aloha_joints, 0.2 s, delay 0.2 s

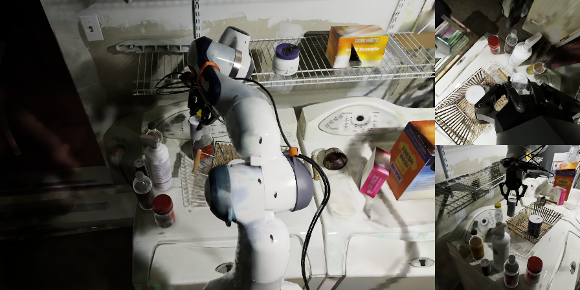R joints -7 9 9 -90 22 90 53, 569 113 286, -17 40 -90, 81 58 11, 41. Camera -237 114 1102, 65 -6 -76, -9 -100 1
[-0.129, 0.162, 0.151, -1.577, 0.391, 1.574, 0.924, 0.47]

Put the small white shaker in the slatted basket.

[-0.180, 0.386, 0.132, -1.232, 0.248, 1.297, 0.641, 0.01]
